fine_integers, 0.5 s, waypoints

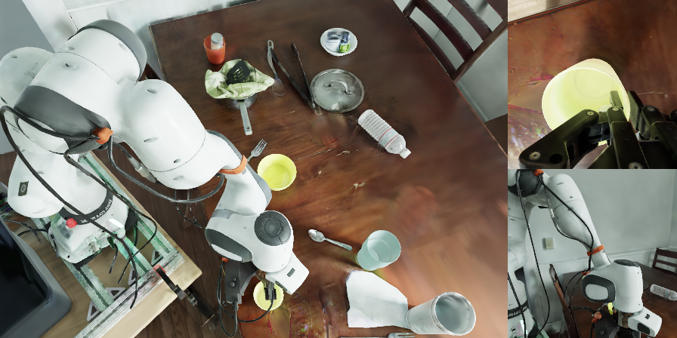R 195 -468 70, -8 -9 -99, 64 76 -12, 14. Camera 46 -565 1088, 31 31 -90, 72 -70 0
19492,-46844,6989,-10554,-29051,1698,1351

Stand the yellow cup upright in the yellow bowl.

19575,-46894,7184,-10542,-29066,1697,38
